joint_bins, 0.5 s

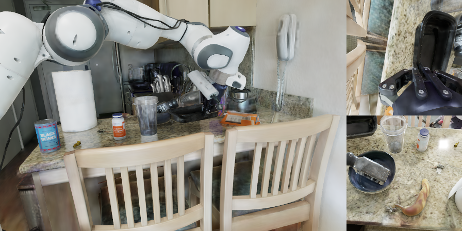R joints -31 39 -6 -69 37 105 -9, 683 -318 94, 31 42 -85, 54 66 52, 9. Camera -178 -560 325, 88 39 -26, 39 -92 -5

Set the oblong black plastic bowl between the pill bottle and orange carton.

129 133 128 120 131 138 121 25
